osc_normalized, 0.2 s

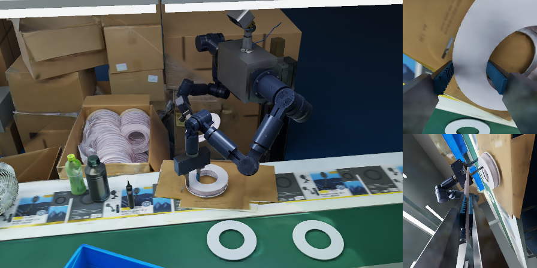R 363 -13 149, 23 97 1, -49 12 -86, 4. L 491 292 48, 0 0 -100, -99 -12 1, 48. Base. Camera 1000 1491 1201, -35 -75 -56, -91 42 0

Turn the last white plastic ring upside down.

[0.004, -0.019, 0.023, 0.143, 0.604, 0.002, 1.00, 0.011, 0.002, -0.038, -0.001, -0.005, -0.001, -0.32, 0.000, 0.000, 0.000]
